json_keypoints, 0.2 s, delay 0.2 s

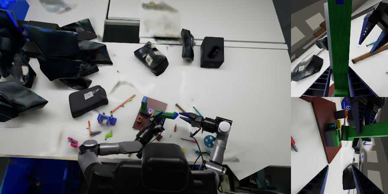R 410 -198 113, 30 89 -33, 22 28 94, 51. L 400 -81 154, 76 -65 -5, -57 -63 -53, 35. Camera 55 48 1298, 38 0 -93, 4 -100 2
{"right": {"points": [373.6, -305.3, 152.8, 401.8, -207.9, 79.4, 417.7, -188.4, 145.9]}, "left": {"points": [308.7, -2.6, 159.7, 384.0, -97.8, 139.6, 415.5, -63.2, 168.5]}}

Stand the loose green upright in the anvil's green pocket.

{"right": {"points": [370.7, -318.3, 155.1, 402.0, -219.7, 84.8, 412.7, -200.6, 151.8]}, "left": {"points": [322.9, -10.9, 157.5, 430.0, -63.5, 141.6, 437.6, -46.5, 149.1]}}
